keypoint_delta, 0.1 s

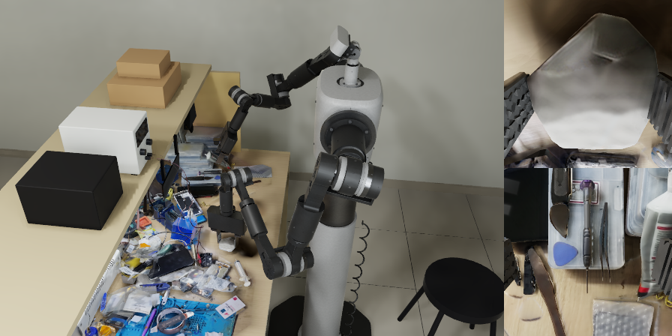R -146 1179 1820, -44 90 -3, -6 1 100, 79. L -91 1278 1375, 0 100 -1, 94 -1 -35, 63. Camera 1314, 0 56 83, 100 0 0

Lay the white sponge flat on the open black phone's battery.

R500500500500500496499500505 L495482547489501508508500500
